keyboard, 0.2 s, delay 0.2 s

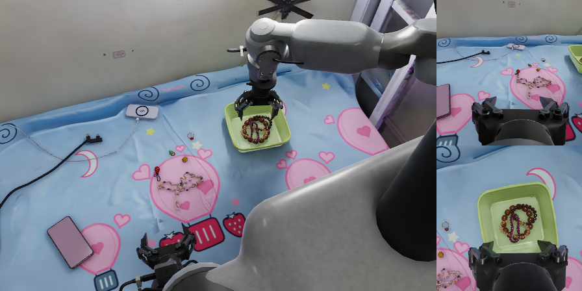R 114 930 678, 0 100 0, 100 0 5, 89. L -131 912 330, -21 57 79, 96 -1 27, 89. Camera 1041, 0 85 53, 100 0 0

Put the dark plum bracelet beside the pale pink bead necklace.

R> d1 f5 x40
